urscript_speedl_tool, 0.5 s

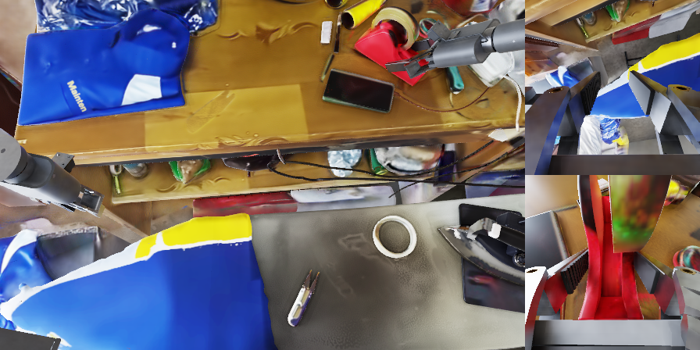R 304 664 513, -49 77 41, 65 1 76, 58. L -304 623 163, -1 100 0, 98 0 -20, 41. Camera 685, 1 94 34, 100 -1 0

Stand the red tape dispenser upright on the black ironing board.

speedl(in_tool([0.003, -0.004, -0.025, -0.01, 0.00, 0.00]), a=5) # right
rq_move(197) # right
speedl(in_tool([0.000, 0.000, 0.000, 0.00, 0.00, 0.00]), a=5) # left
rq_move(113) # left
